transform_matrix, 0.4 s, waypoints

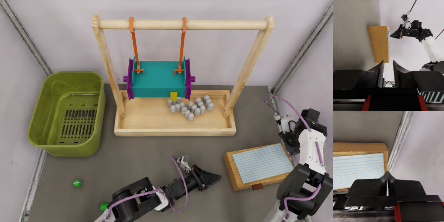R 362 -536 93, 16 -14 -98, 25 -95 18, 0. L 262 -218 68, 51 -86 0, -1 0 100, 28. Camera 4 -2 1050, 50 0 -86, 1 -100 1
right matrix: 0.955 0.246 0.164 0.362 0.270 -0.952 -0.142 -0.536 0.121 0.180 -0.976 0.093; gripper: 0.000
left matrix: 0.859 -0.009 0.511 0.262 0.511 -0.005 -0.859 -0.218 0.010 1.000 0.000 0.068; gripper: 0.028

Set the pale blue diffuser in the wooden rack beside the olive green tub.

right matrix: 0.959 0.252 0.133 0.362 0.269 -0.955 -0.127 -0.534 0.095 0.158 -0.983 0.081
left matrix: 0.859 -0.007 0.512 0.262 0.512 -0.005 -0.859 -0.218 0.009 1.000 -0.001 0.068
